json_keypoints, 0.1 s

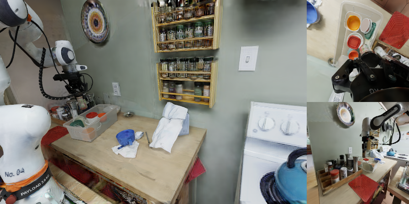R 436 325 237, 4 0 -100, -46 89 -2, 50. Camera -91 -590 519, 78 51 -35, 52 -85 -8
{"arm": {"points": [430.9, 325.1, 356.7, 451.9, 294.0, 237.5, 420.1, 355.9, 236.0]}}

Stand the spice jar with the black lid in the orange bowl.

{"arm": {"points": [518.7, 312.0, 339.9, 526.0, 299.5, 219.9, 511.5, 325.8, 220.0]}}
